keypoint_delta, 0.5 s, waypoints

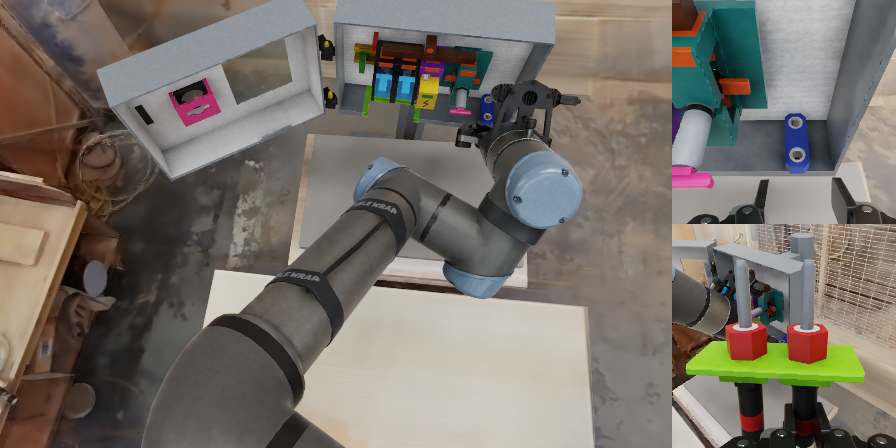R 490 502 177, -52 48 71, 81 0 59, 16. L 239 692 425, 10 71 70, 99 1 -14, 46. Camera 1769, -3 94 35, 100 3 0

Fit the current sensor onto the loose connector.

R500501500513500509487500490 L507538536498499502498499501
